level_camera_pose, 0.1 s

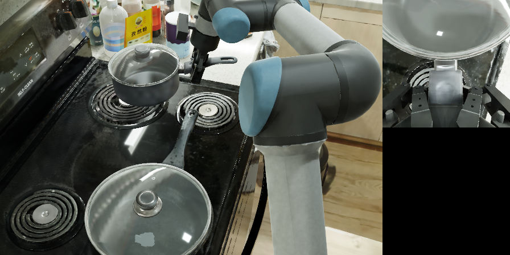R 6 787 1079, -24 97 0, 0 1 100, 0. Camera 944, 0 67 74, 100 0 0
R501697520476597500500501600000

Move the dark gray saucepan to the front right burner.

R502697520476597500500501600000
